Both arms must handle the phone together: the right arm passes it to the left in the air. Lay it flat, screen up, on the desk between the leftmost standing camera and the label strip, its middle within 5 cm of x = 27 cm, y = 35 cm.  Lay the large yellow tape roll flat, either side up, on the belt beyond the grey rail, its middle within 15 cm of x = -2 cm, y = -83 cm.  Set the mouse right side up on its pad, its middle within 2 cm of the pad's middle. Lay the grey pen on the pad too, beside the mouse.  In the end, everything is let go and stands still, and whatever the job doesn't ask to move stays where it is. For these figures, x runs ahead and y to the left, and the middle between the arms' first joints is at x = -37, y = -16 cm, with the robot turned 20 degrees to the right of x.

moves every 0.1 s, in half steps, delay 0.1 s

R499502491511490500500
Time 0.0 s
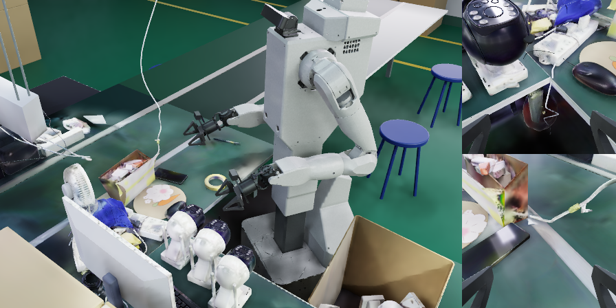C535 R449800707412535469467502594089e599789757 L490800593412537470467500595089e638789650

R496498482521478501500
R492498480526470503500
R488494481528470504500
R487494476531470503500
R489494472530468505500
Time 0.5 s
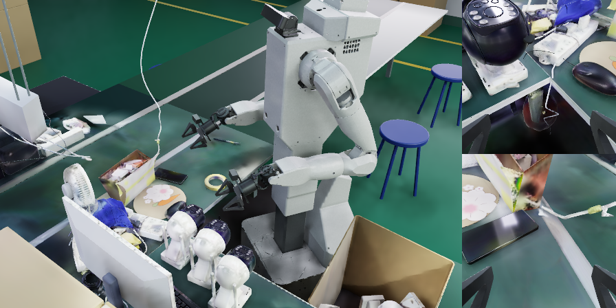C535 R449803703420544460450486585089e592789769 L490800593412537470467500595089e638789650

R487492478528468504500
R487494483528470504500
R488494481530470505500
R489496477530468505500
R487494478530468505500
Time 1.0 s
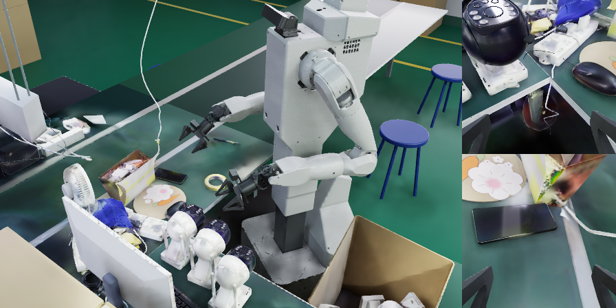C535 R449805696434556451427467560089e571786787 L490800593412537470467500595089e638789650

R483492483530470505500
R483492481528470504500
R483492481528470504500
R483492483530470505500
R481490482530470506500
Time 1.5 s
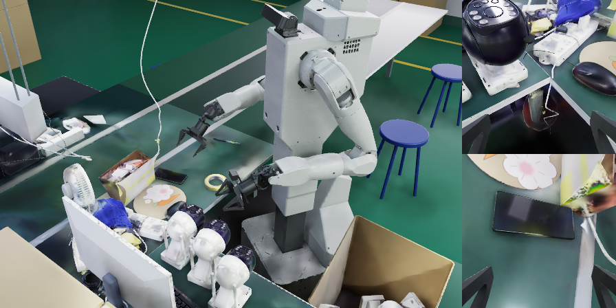C535 R449807691447568450415458532089e550780798 L490800593412537470467500595089e638789650

R478488484530470506500e403466516
R478488484528470506500e408468507
R479488482528470506500
R481490482528470504500
R476490483530470505500
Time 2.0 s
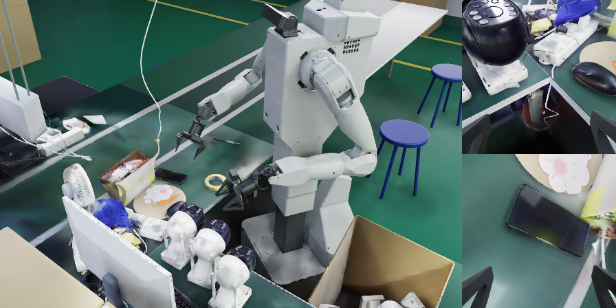C535 R448809685460580456411454498089e528773801 L490800593412537470467500595089e638789650

R477488481530468505500
R478490479532466505500
R478490477532464505500e421478465
R477490477534462506500e424482458
R475488474532464505500
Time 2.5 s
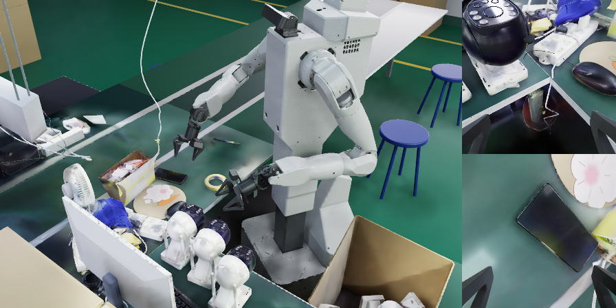C535 R447811682470590467416459465089e511767797 L490800593412537470467500595089e638789650

R482488468528466504500
R481488470528468504500
R480488472526468503500
R481486470525470503500
R483488470526470503500
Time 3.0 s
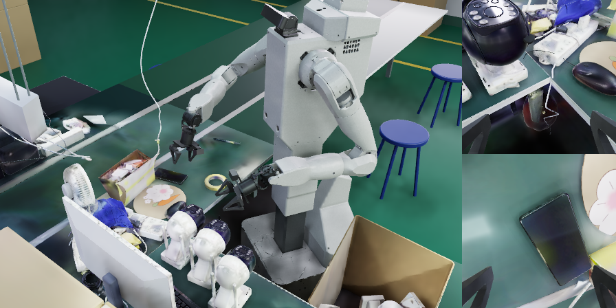C535 R445812676478597486432475432089e495763785 L490800593412537470467500595089e638789650

R485492471526470503500
R488492470522472504500
R487490476518476502500
R490492481516480502500
R489494483516480504500e462472471
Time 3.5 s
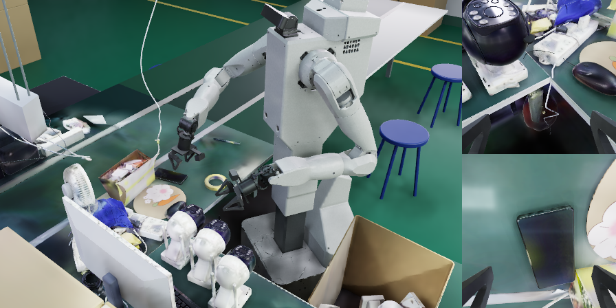C535 R444813672480598500448489416089e487761775 L490800593412537470467500595089e638789650

R492494482518480504500e458468470
R487488483518480502500
R485484484509488503500
R491488488501494503500
R496492499e489484502
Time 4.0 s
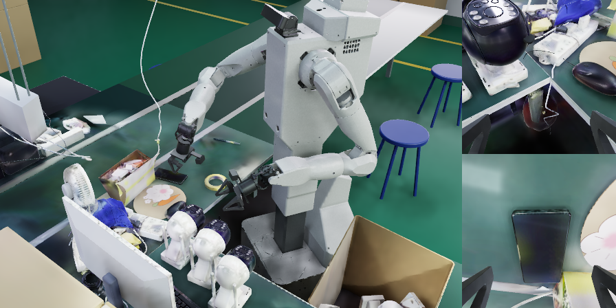C535 R443813668478597509460499409089e480757768 L490800593412537470467500595089e638789650

Re490486503
R496494505
R490490503
R494496504
hold
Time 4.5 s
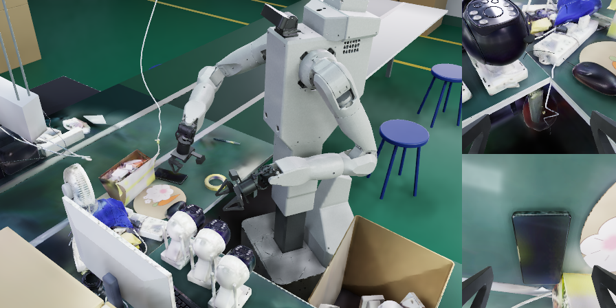C535 R443813668479597509460500408089e479755768 L490800593412537470467500595089e638789650

hold
hold
hold
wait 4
R493518502500500500494
R488536504500500500494
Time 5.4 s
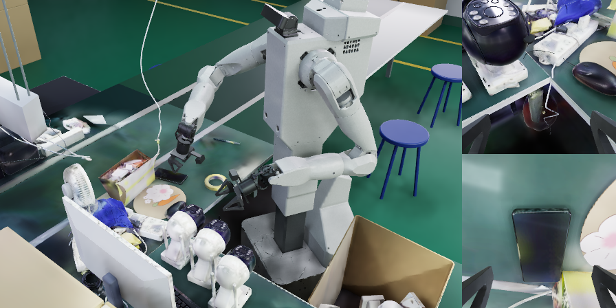C535 R443813668478597508461499408087e479755769 L490800593412537470467500595089e638789650

R487554508
R488560509e501504496
R498556506e500502494
R500544500
R496528492 Le505500487
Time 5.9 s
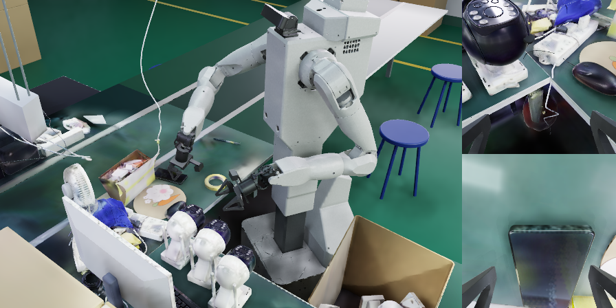C535 R440826671478597510461501408083e480756769 L490800593412537470467500595089e639789649

R501528492 Le505500487
R504518495500500500460 L498498512499514497500
R503510497500500500460 L496496524497528497500
R503504497501500498460 L495492530495538496500
R503504497501500498460e493492495 L496490528493540495500
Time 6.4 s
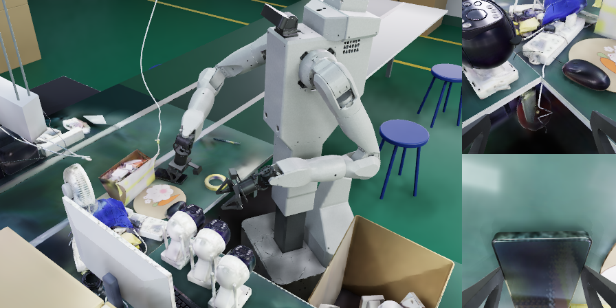C535 R439829670478597509460499408070e480757768 L489800596410538480479501598089e641788642

R503504497500500500460e491490497 L497492531493540495500
R505504498 L495492530495538496500
R512482507 L494490530495538496500
R524462515500496500490 L492488529495540496500
R542456526500490500490 L492488527493540495500
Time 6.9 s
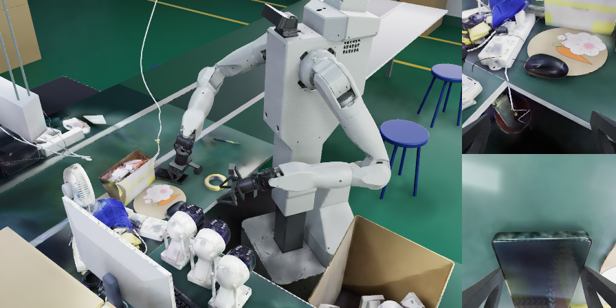C535 R443827670479597509462500407069e480755770 L489798606410542515518505598089e643785618

R545458535500486500490 L493492525493538495500
R542464530501482503490 L492492527495538496500
R542470524501476503490 L492490527495540496500
R535474510499468502490e491468531 L491490524492538497500
R530476505499462502490e489466526 L490488522492538497500
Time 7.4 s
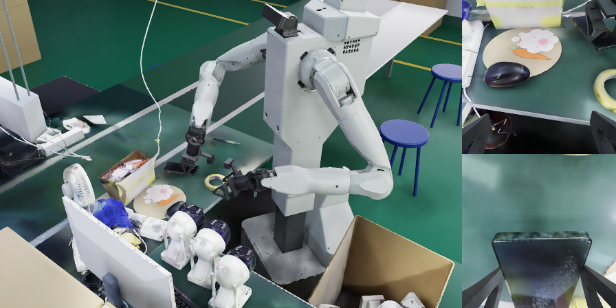C535 R454821675478597505477500403069e481752779 L488796614421546540548507587089e639781599

R518474502501462503490 L491490524495538496500
R516472497499462504490 L492488523495538496500
R523476496499460504490 L490488522494538498500
R527476497499460502490 L490486522494538498500
R526478499501462503490 L488486521494538498500
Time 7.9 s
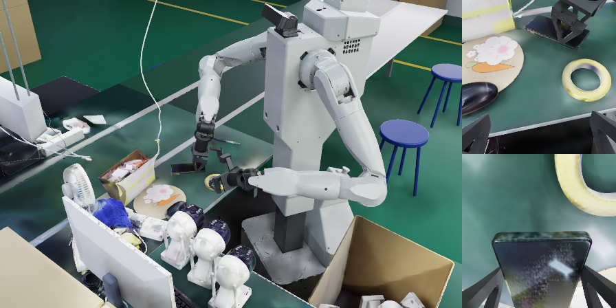C535 R464817675478597496517500401069e480746784 L488795624445551565578506562089e626776581

R524478498501462503490 L486486521494538498500
R523476496499460504490 L487486519494536498500
R525476496499460504490 L485486518494536500500
R526478499499462502490 L485486518494538500500
R527480497499462502490 L486486521494538498500
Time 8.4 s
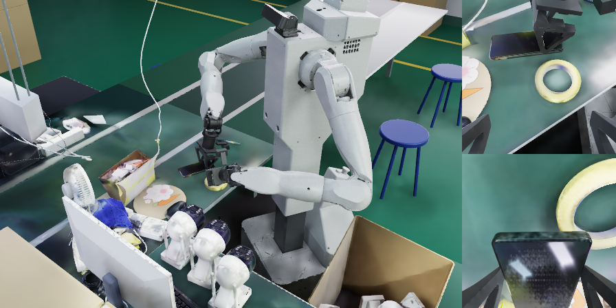C535 R472814674480597489548499412069e479743787 L487794631470555578594504533089e611774572

R525478496499462502490e504494512 L484484522494536500500
R525478496501462503490e504496512 L481484523494536500500
R529480498499462502490 L484484526496536499500
R535486498500460500490 L484484526496538499500
R530482498499460502490 L484484526496538499500
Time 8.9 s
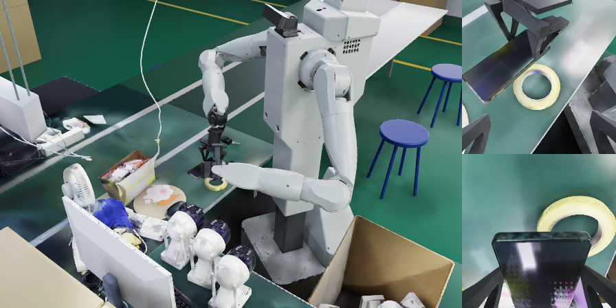C535 R480811672486597482575499434069e480742789 L487792638500559581600501499089e592772569

R523478496499462504490 L482484527496536499500e412474485
R510480497499478504490 L483486517499520502500e444466473
R511484500499480502490 L490488503499508502500e470466470
R513488498499476502490e484472498 L492494487
R517486500501476503490e480470497 L494498487
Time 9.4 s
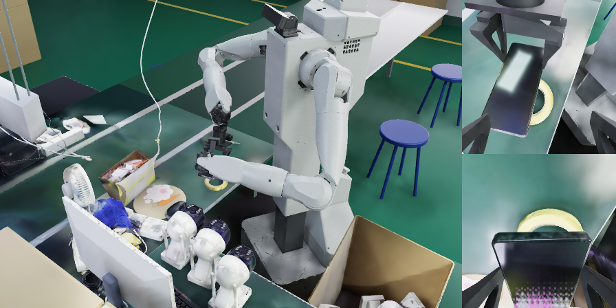C535 R486808671491597478590498457069e479739790 L486790643518560578597500478089e578769566

R501482498501488504490 Le497478478
R496482492499490504490 Le494474475
R504488495497486501490 L499498491
R510488497497484501490 L493494489
R511490498499484502490e485476495
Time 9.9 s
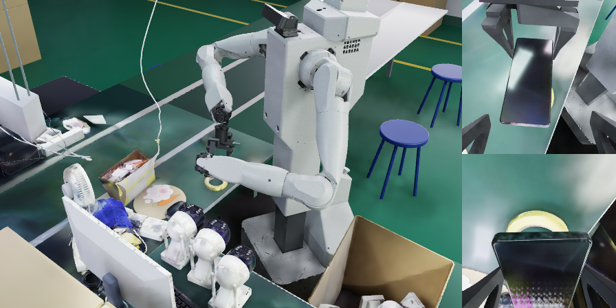C535 R490807671495597477596499472069e476735790 L485789642516560578598500479089e578765563

R511490498499484502490e482474491 L504506506e494478481
R498486495499492504490 L503504503e494478481
R492486493 L496496492
R496490494 L493494495
R499492496 L501502503
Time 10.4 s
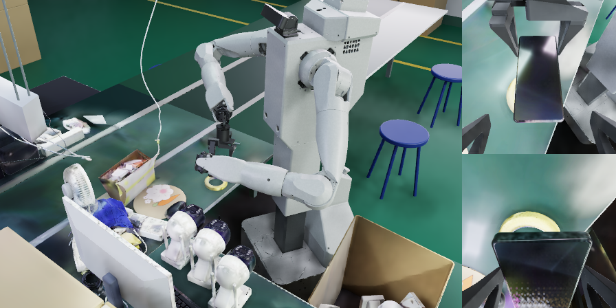C535 R491806672495597477598499478069e475733789 L485790642517560578598500479089e577763561

R499492496 L505504504
R499492496 L503502503
R499496497 L499500502
hold
hold
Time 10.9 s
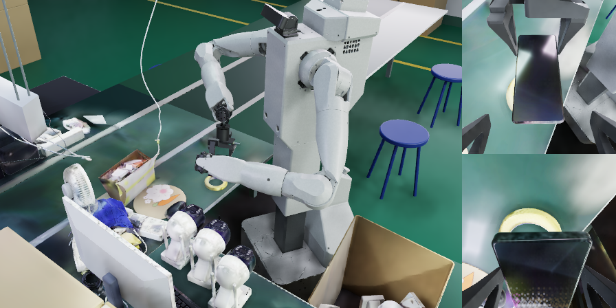C535 R491805671495597476598500478069e475732789 L485790642517561578598500479089e577763561

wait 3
L503518514
L506536530
L510546538500502500500
L509544539
L507536532
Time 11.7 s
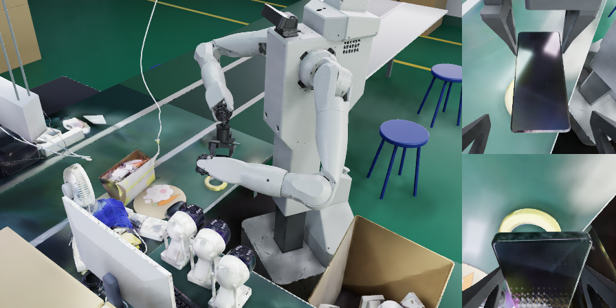C535 R491805671495597476598500478069e475732789 L486796646517561578598500478089e577764562

L504528523e493504508
L502524518e492502504
L503520514501502498500
L497510508
L497510508
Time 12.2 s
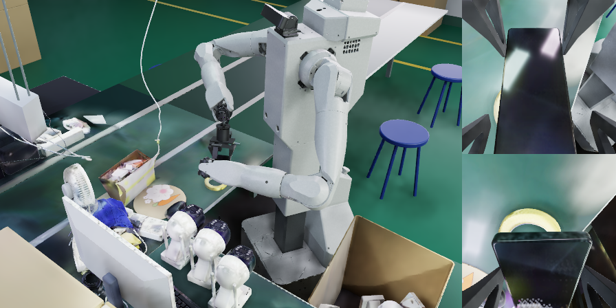C535 R491805671495597476598500478069e475732789 L488803652519560578597499477089e577766565

L500512511
L500512511
L502514511
L503514510
L504510506498500499460
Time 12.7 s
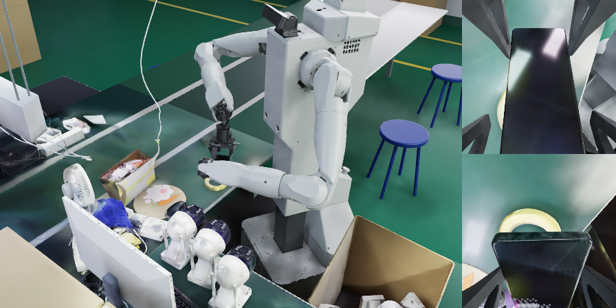C535 R491805671495597476598500478069e475732789 L487804653518560578597500478089e576767566

L503506503498500499460
L501504503500500500460
L501504503500500500460
L501504503500500500460
L501502503500500500460
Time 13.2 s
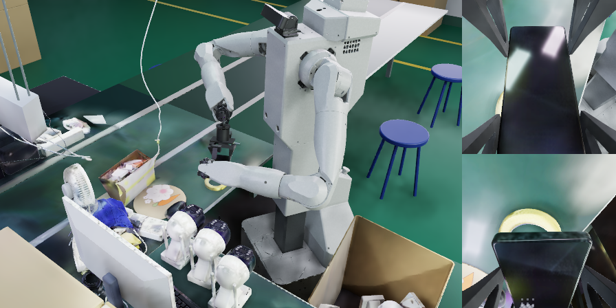C535 R491806671495597476598500478069e475732789 L487805653518560578597500478070e576768566

hold
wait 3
R500498500500500500521
R499498497500500500521
R499498497500500500519
L501496503
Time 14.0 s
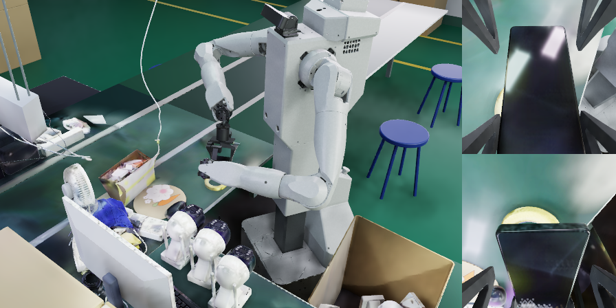C535 R491805670495597476598500478088e474732789 L488807653518561577597499478070e576768566

R502504505 L498496499
R501504504 L497494501
R501504503
R500478511 L496498475
R500452517 L495498449
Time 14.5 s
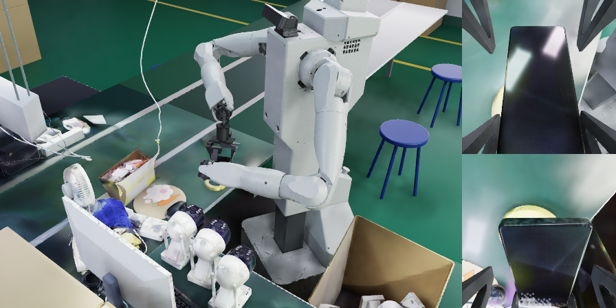C535 R491804671495597476598499478088e474732789 L488807653518560578597499478070e578768566

R493454512503512497500 L504500436499486502490
R477468504505526493500 L516504431496474501490
R482488496506534489500 L538508435498464499490
R489496496507536488500 L557512444499464496490
R491496490507536488500 L565514445499462496490
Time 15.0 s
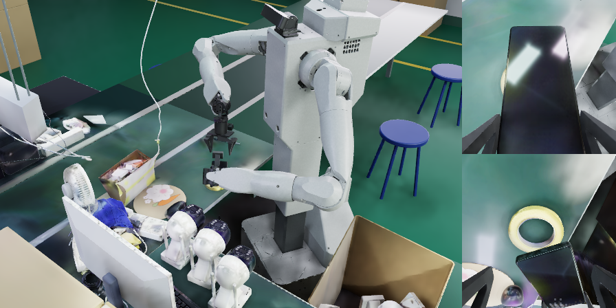C535 R490797673498598481592494460088e472727789 L489805640502560580600501497070e589763559

R486496491506536489500 L559514443497464497490
R486496491504520495500e502518490 L541508462499478497490
R488496491505520493500e505524491 L542508466499480497490
R501506498503516492500 L521500478500484500490
R501510496503522491500 L534500472500480500490
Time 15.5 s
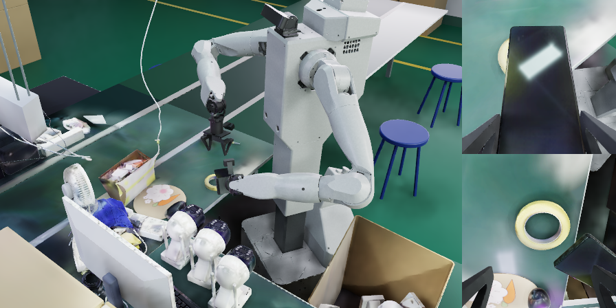C535 R487795671502599485578489439088e471729786 L498807630481560578597500523070e609754552

R495504496504516495500 L529508472499484497490
R489502494505522493500 L537506469499480497490
R492498493502514494500e505516493 L530506475499484497490
R488498491505522493500e505520491 L532500471500480500490e551458489
R497504497504516495500 L530506475498486499490e541466492
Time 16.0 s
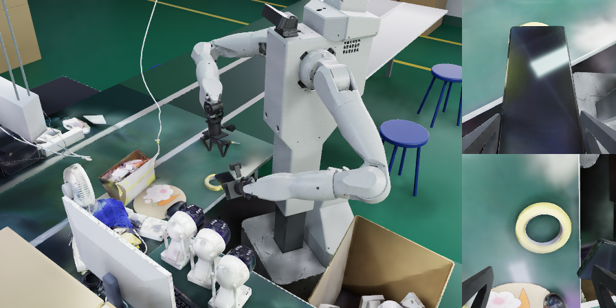C535 R485795670505599487566487426088e471731784 L504807623469560573592499540070e620745549

R501508496505520491500 L532502469500478500490
R497502497502514494500 L534506476501482498490
R491502495505522493500 L538506471499482497490
R491500497504516495500 L529504474498484499490
R490500492505522493500 L529498472499480502490
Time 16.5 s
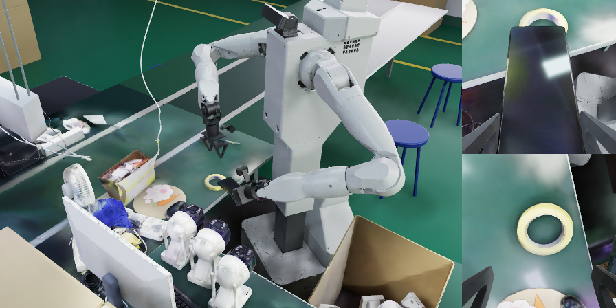C535 R484796669510599490550487415088e471733782 L510808616454560565582500558070e629733545

R495500496502514494500 L530504475498486499490
R490500492503522492500 L536504471498482499490
R494502498504516495500 L528502476500484500490
R489502494505522493500 L534498472500480500490
R496502494504514495500 L530504477498486499490
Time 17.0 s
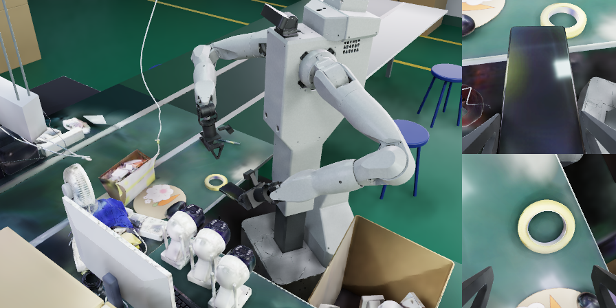C535 R483796668514599491536486408088e471733781 L515808609444560557571499571070e632720542

R492502493505522491500 L532500471498482499490
R495500496502516494500 L523500477498486499490
R490502492503522492500 L532498471500478500490
R488502491506530489500 L544502456500470500490
R485502488509538486500 L553502449498466499490
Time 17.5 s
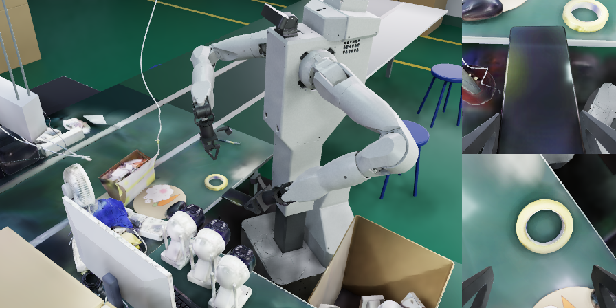C535 R481795667520598491517488402088e471734780 L521808601433560544554500584070e631705538

R486502486509538488500 L556506446496470499490
R488504485507536488500 L549500448497470501490
R490504488507536486500 L545498446499470502490
R488506487507538486500 L544496448500470500490
R488506485507538488500 L543496445499470502490e478454496
